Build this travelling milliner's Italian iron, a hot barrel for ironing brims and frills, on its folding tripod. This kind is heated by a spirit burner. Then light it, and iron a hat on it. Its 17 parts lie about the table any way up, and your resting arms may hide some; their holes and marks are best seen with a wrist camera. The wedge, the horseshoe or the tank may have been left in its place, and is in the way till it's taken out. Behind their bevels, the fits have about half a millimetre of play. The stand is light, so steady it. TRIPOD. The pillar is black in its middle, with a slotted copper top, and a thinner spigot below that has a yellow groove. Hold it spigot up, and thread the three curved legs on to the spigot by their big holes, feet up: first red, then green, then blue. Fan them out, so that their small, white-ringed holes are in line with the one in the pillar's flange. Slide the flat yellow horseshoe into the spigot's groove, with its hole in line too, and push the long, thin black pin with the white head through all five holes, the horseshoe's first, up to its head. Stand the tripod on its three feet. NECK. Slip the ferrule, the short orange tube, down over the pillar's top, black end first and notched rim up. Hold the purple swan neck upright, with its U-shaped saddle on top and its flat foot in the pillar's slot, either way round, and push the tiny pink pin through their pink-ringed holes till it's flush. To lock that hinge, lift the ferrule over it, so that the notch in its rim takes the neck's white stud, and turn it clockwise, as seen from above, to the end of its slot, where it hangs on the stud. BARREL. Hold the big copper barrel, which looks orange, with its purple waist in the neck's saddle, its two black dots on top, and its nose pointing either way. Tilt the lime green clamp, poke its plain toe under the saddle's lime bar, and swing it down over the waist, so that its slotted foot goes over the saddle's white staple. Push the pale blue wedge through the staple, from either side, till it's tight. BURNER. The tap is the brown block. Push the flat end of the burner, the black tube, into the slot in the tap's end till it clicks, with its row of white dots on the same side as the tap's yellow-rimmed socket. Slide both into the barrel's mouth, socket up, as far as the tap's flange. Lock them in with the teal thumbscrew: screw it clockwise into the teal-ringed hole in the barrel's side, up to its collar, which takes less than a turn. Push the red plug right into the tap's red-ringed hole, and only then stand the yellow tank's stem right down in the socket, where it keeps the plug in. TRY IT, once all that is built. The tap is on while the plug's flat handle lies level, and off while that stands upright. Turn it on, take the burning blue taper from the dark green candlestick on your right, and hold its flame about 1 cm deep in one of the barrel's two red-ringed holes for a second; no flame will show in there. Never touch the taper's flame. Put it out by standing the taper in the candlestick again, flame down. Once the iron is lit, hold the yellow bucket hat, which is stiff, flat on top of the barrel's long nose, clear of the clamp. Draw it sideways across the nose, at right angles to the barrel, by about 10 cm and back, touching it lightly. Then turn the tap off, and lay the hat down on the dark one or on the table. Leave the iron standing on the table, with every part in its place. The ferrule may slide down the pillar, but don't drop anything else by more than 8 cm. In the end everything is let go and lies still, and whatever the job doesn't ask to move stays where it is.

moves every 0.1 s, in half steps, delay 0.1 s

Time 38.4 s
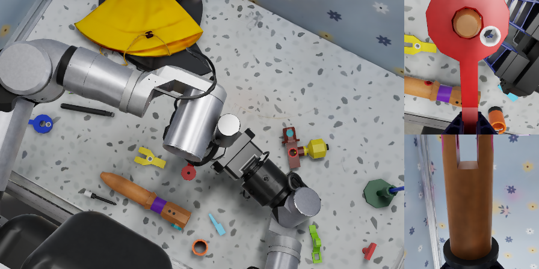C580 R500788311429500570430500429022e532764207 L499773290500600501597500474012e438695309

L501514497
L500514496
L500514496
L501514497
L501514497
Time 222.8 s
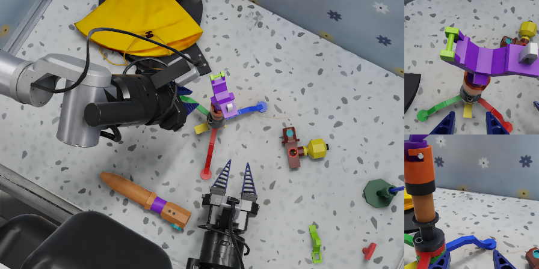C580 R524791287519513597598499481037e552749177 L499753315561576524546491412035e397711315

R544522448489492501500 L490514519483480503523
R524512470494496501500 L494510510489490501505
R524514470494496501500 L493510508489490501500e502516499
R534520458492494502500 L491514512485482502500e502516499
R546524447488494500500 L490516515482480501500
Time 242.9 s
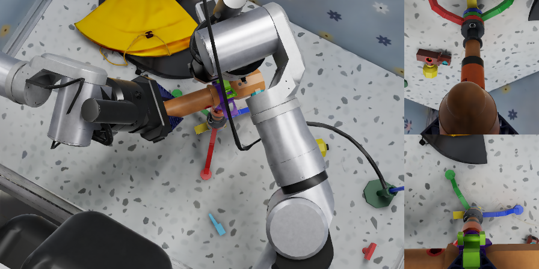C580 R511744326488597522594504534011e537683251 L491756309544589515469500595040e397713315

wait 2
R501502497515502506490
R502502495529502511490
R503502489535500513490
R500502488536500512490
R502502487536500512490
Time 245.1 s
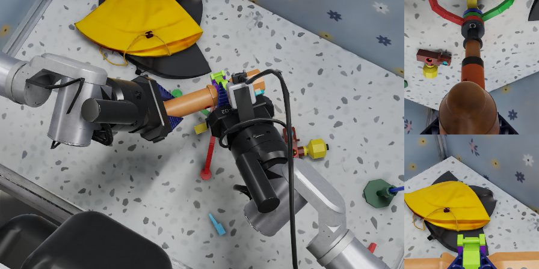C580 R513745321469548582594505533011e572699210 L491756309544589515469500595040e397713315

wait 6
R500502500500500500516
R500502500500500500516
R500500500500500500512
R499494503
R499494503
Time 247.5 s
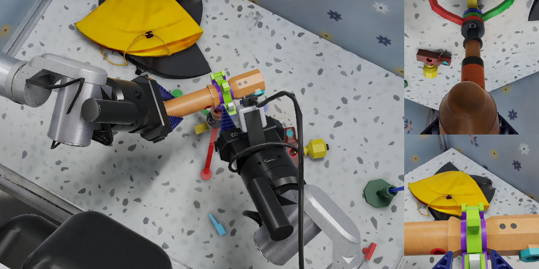C580 R517742307470553580595506532037e573692198 L491756309544589515469500595040e397713315

R500554447478498494500
R499558453478498494500
R496558456478498494500
R497540470484498495500
R497538470484498495500
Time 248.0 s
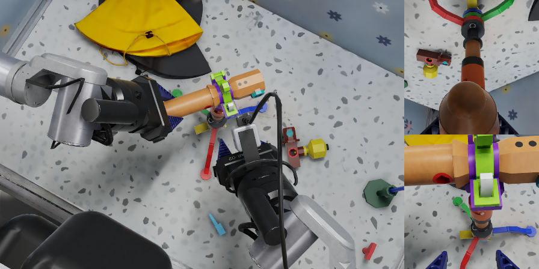C580 R517756295472568568595507531042e573691197 L491756309544589515469500595040e397713315

R496552461481498495500
R495560455478496494500
R496540468485498494500
R497540470485498494500
R497554458480496493500
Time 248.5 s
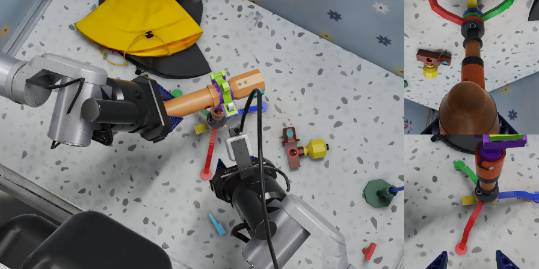C580 R516768285475579556595507532042e573693200 L491756309544589515469500595040e397713315

R497560454477496492500
R498540469485496494500
R498540469485496494500
R500554459481496490500
R496562452478494489500
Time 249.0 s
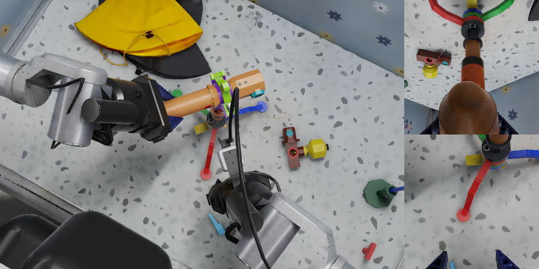C580 R516779277479588543594506534042e573697204 L491756309544589515469500595040e397713315

R497540467485496494500
R498540469485496494500
R500552459481494490500e494536526
R498560451478492489500e492542530
R497540470486494492500
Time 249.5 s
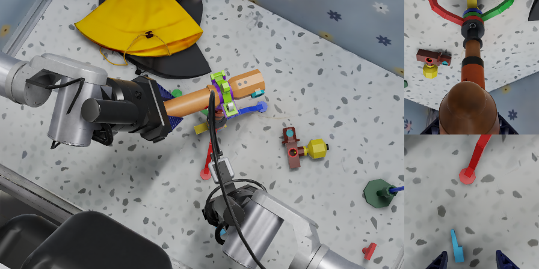C580 R515793265485596525592504538042e571704212 L491756309544589515469500595040e397713315

R498540469486494492500
R500552459482492489500
R500558454480492488500
R497540467486494492500
R499532473490494494500
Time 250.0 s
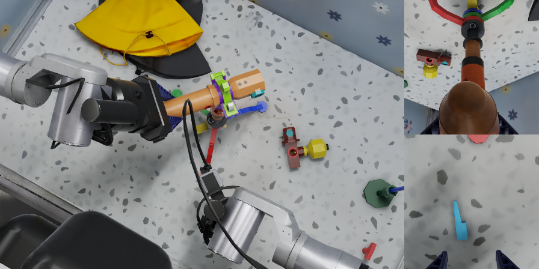C580 R515804258492599513590502543042e569710218 L491756309544589515469500595040e397713315

R500532472490494494500
R500530475490496494500
R500524479492496493500
R500520484493496495500
R499516487494498497500
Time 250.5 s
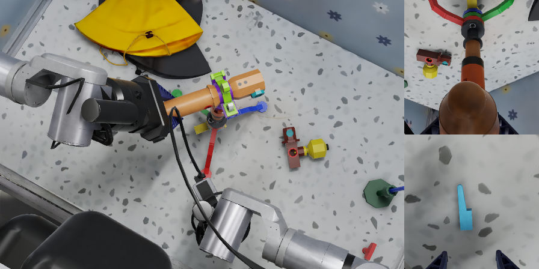C580 R515810252496600505589501547042e566715222 L491756309544589515469500595040e397713315

R502514487495498498500
R500512488496498497500
R500512488496498497500
R499512489496498497500
R501510490496498497500
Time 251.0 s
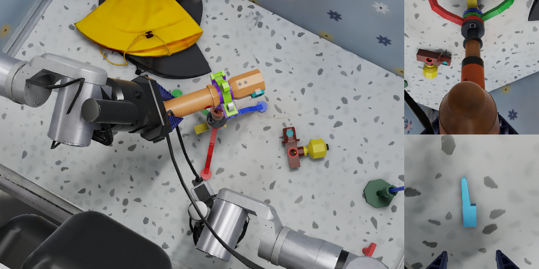C580 R515813250498600502588501548042e565717223 L491756309544589515469500595040e397713315

R501506493
R502504495
R500502496
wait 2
R501526497
R501546497
R502546495
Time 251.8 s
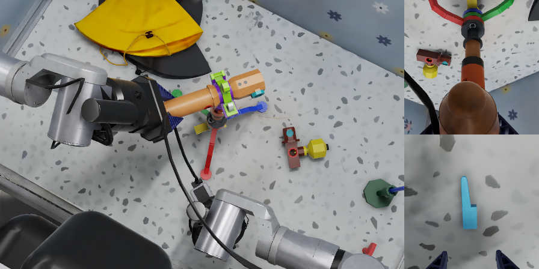C580 R515818249499600501587500548042e564719224 L491756309544589515469500595040e397713315

R501530497
R501524497
R499524498
R499522498
R499518498
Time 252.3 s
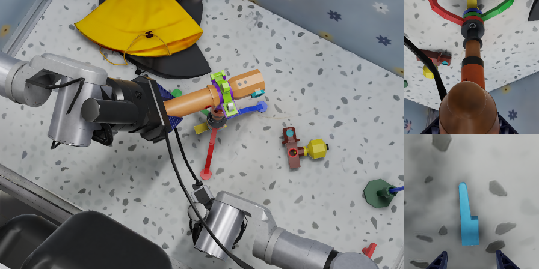C580 R515825249499600500588500548042e563724223 L491756309544589515469500595040e397713315

R500514500
R499514498
R500514500
R499514498
R500510500
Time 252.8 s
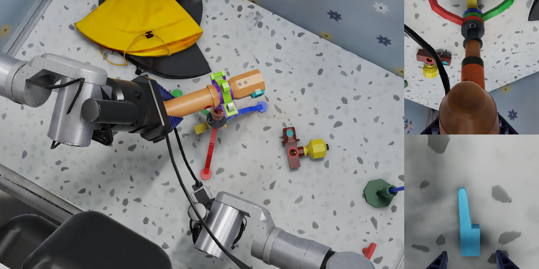C580 R515829249499600500588500548042e562726224 L491756309544589515469500595040e397713315

R499504498
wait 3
R500502500
R498504501
R498506501
R500506500
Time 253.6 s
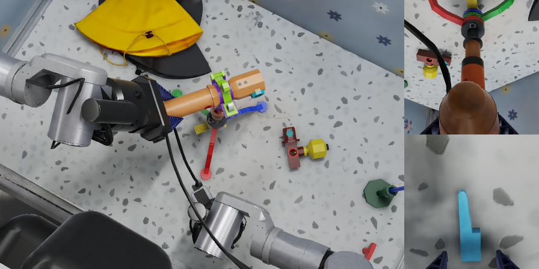C580 R515830249499600500587501548042e561727224 L491756309544589515469500595040e397713315

hold
hold
hold
hold
R500500500498500501460
R500500500498500501460
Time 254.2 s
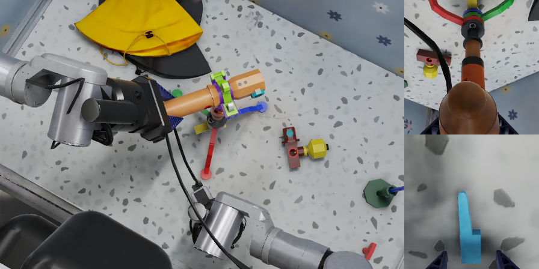C580 R515831249499600500587501549035e561727224 L491756309544589515469500595040e397713315

R501500502500500500473
R499500503500500500486
R498500501500500500486
R500500500500500500486
hold
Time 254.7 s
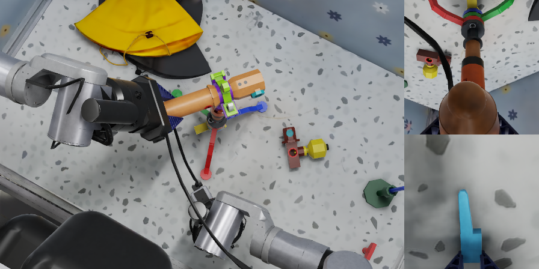C580 R515831249499600500587501549015e561726223 L491756309544589515469500595040e397713315

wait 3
R505452504
R507406508503500498490
R524424535516500496490
R537462546522500494490
R545476548523500492490
R545482551523500492490
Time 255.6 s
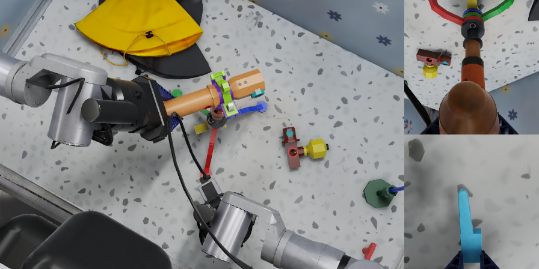C580 R521817255503599510587493548015e566718221 L491756309544589515469500595040e397713315

R546488552523500492490
R547490551523500492490
R546488550524500493490
R548486549524502493490
R544486546523502492490
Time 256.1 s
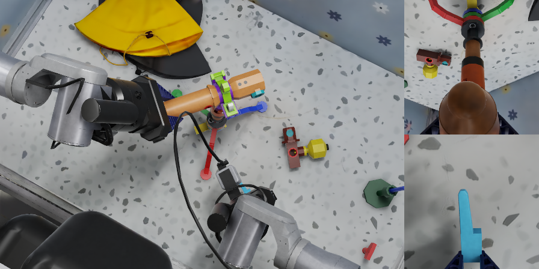C580 R533813270510594533586475545015e569715215 L491756309544589515469500595040e397713315

R544482549523498492490
R544478549523498492490
R542478545523498492490e507506471
R536474544523498492490e507508471
R539470545525496491490
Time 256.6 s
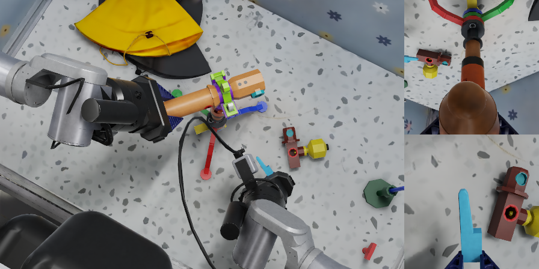C580 R544807283516583553582459539015e571714209 L491756309544589515469500595040e397713315

R533470543523496492490
R537462546525496491490
R540450558533492489490
R541442557533490486490
R533444550531490485490
